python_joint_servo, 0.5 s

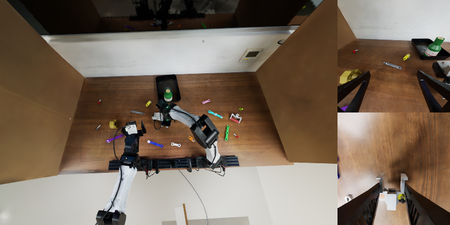R joints 42 121 86 -49 -9 -37, 287 55 42, -3 19 -98, 99 -15 -6, 46. L joints -9 24 4 3 -16 -4, 259 250 154, 95 13 -30, 13 -99 -1, 96. Camera 28 26 910, 37 0 -93, -4 -100 -1
right.servo_j([0.740, 2.104, 1.492, -0.849, -0.158, -0.644])
right.gripper.move(0.046)
left.servo_j([-0.160, 0.412, 0.068, 0.048, -0.283, -0.074])
left.gripper.move(0.096)

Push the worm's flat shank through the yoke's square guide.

right.servo_j([0.693, 1.991, 1.585, -1.065, -0.075, -0.525])
right.gripper.move(0.000)
left.servo_j([-0.295, 0.961, 0.380, -0.042, -0.620, -0.558])
